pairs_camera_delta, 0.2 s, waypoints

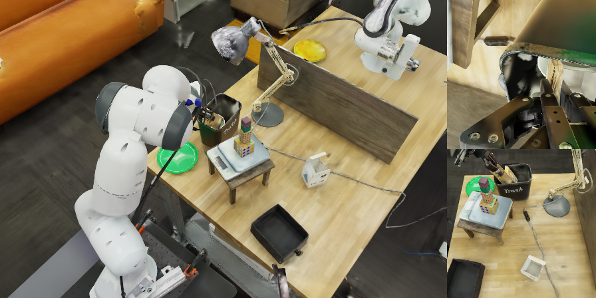R -51 -126 1483, 55 27 79, -74 -29 61, 10. Camera 1295, 0 -60 -80

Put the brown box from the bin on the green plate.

position x=+1 y=+1 z=+5 rotation rx=-0.1 ry=-0.2 rz=+0.3 grip=+1
